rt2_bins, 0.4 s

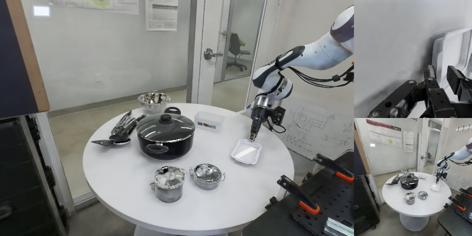R 485 -174 26, -36 73 -58, -25 53 81, 19. Camera 37 552 518, 74 -51 -45, -56 -83 3

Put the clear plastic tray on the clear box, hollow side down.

0 128 128 130 129 128 128 255
